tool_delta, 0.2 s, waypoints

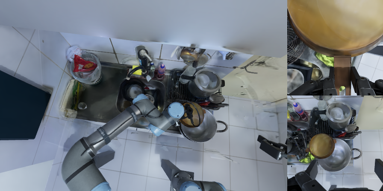R 437 508 1, 5 87 49, 99 1 -12, 88. L 208 963 143, 18 98 3, 20 0 -98, 28. Camera 1312, 0 96 29, 100 0 0

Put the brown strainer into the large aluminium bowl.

R500500500 L545557527499500504473
